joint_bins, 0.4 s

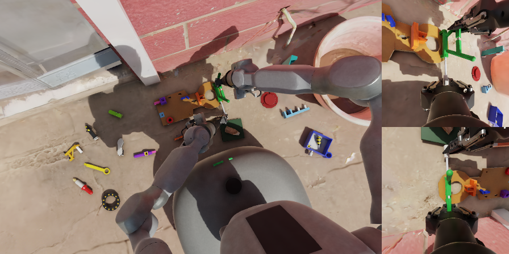R joints 11 70 -100 61 -36 11 -20, 532 -102 53, 23 19 -96, 3 98 20, 12. L joints 38 -70 40 -68 -96 21 -15, 371 -96 20, 20 -59 -78, -2 -80 59, 15. Camera 312 99 1142, 5 -2 -100, -32 -95 0

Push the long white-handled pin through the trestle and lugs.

128 128 128 127 128 128 128 0 125 126 127 133 127 130 129 0
